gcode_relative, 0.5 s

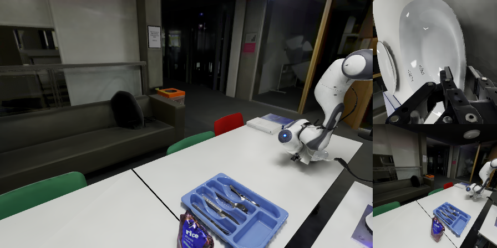R 435 -315 38, -4 -81 -59, 2 59 -81, 27. Camera 83 894 654, 72 -58 -38, -62 -78 3

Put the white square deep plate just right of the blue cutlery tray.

G91 G1 X-0.1 Y0.4 Z0.4 A-0.1 B0.2 C-0.2 S26.5
